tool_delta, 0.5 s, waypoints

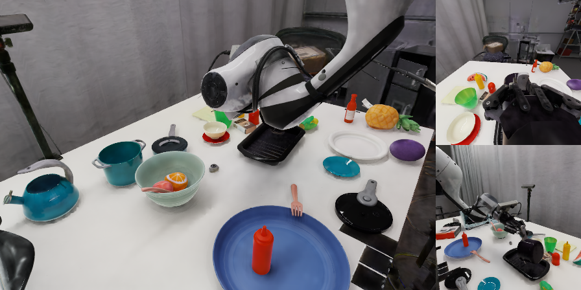R 167 296 760, 53 32 79, 83 -1 -56, 27. Camera 487, -1 53 84, 100 3 0

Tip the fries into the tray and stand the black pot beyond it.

R481497478499525501473
